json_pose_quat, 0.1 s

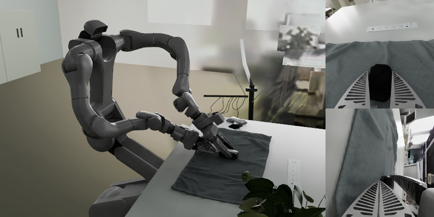R 337 55 23, 87 22 -44, 43 10 90, 0. L 410 43 40, 67 14 -73, 6 -99 -13, 62. Base. Camera 632 -1477 811, -33 88 -34, 94 35 0
{"right": {"position": [0.337, 0.055, 0.023], "rotation": [0.326, 0.523, 0.668, 0.418], "gripper": 0.000}, "left": {"position": [0.410, 0.043, 0.040], "rotation": [0.070, -0.930, -0.006, -0.360], "gripper": 0.062}, "base": [0.000, 0.000, 0.000]}

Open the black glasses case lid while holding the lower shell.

{"right": {"position": [0.342, 0.055, 0.023]}, "left": {"gripper": 0.054}}
